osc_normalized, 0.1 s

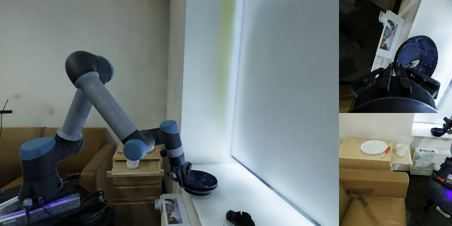R 415 -459 105, 25 -11 -96, 86 -43 27, 11. Camera -216 -844 527, 80 59 -13, 60 -80 1

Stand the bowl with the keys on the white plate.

[0.000, 0.000, 0.031, 0.000, 0.000, 0.000, 1.00]
